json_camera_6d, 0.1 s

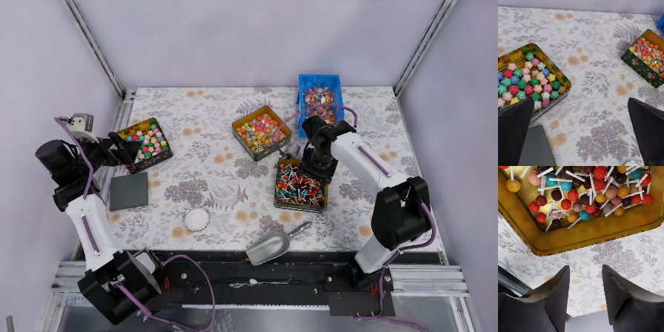R 236 38 947, -2 41 91, 40 -83 38, 34. L -355 -69 843, 31 -70 64, 93 8 -36, 98. Camera 960, -2 -50 -87
{"right": {"position": [0.236, 0.038, 0.947], "rotation": [-0.916, -0.372, 0.148, 0.400, -0.832, 0.384], "gripper": 0.034}, "left": {"position": [-0.355, -0.069, 0.843], "rotation": [-0.202, -0.706, -0.678, 0.929, 0.080, -0.360], "gripper": 0.098}}

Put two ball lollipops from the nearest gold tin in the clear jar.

{"right": {"position": [0.237, 0.046, 0.960], "rotation": [-0.960, -0.241, 0.146, 0.280, -0.872, 0.402], "gripper": 0.032}, "left": {"position": [-0.355, -0.070, 0.843], "rotation": [-0.204, -0.708, -0.676, 0.929, 0.076, -0.361], "gripper": 0.098}}
